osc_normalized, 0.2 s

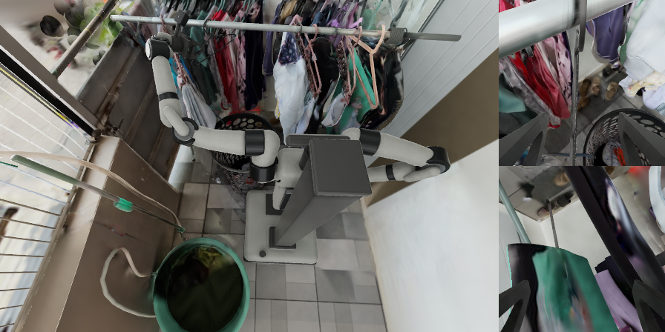R 242 -195 628, 78 -3 -62, 32 87 37, 89. L 492 428 1067, 65 -58 -49, -67 -74 -1, 60. Camera -343 175 1606, 45 3 -89, 3 -100 -2

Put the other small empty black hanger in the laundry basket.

[0.000, 0.000, 0.000, 0.000, 0.000, 0.000, -0.98, 0.119, -0.047, -0.107, 0.010, 0.018, -0.017, -0.35]
